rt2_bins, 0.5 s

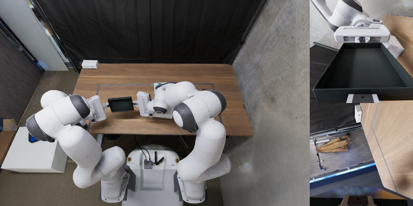R 443 133 213, 23 96 -13, -31 -6 -95, 0. L 427 318 213, 46 -88 -10, -31 -5 -95, 0. Camera -148 -31 1191, 52 2 -86, 1 -100 -2

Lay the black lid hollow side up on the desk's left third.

0 124 173 100 105 192 116 255 120 173 101 132 196 150 255
